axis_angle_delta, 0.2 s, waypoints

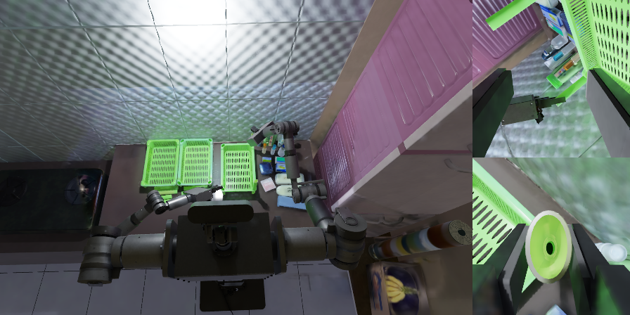R 645 -155 172, 40 32 -86, 67 -74 3, 18. L 344 42 190, 44 -83 -35, 39 52 -76, 39. Camera -132 -33 1419, 46 -2 -89, -4 -100 0

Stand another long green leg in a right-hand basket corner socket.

right position: 0.0 0.0 -0.1; rotation: -0.45 0.47 0.76 0.9; gripper: 4.2
left position: -0.1 -0.1 -0.3; rotation: 0.80 0.39 0.47 0.6; gripper: 3.8
